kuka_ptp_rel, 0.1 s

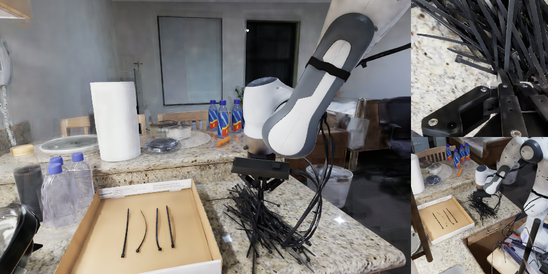R joints -1 2 4 -148 -31 157 78, 481 10 61, 18 -19 -96, 73 68 0, 3. Camera 9 422 394, 87 -43 -24, -45 -90 -2

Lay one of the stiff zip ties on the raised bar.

PTP_REL {A1 -0.06, A2 -0.01, A3 -0.28, A4 0.26, A5 -0.78, A6 0.06, A7 0.12}
GRIP(0.3)
